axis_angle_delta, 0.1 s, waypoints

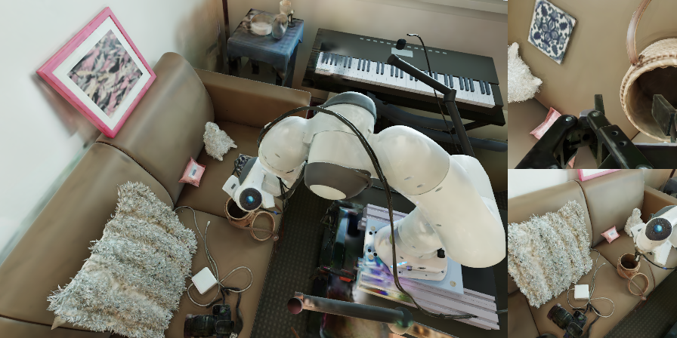R 571 -109 167, 25 -44 -86, -38 78 -50, 52. Camera 376 363 1199, 15 -50 -85, -96 -29 0

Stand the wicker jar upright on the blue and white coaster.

position: -0.9 4.7 0.8; rotation: 0.92 0.37 -0.15 16.9; gripper: 5.2
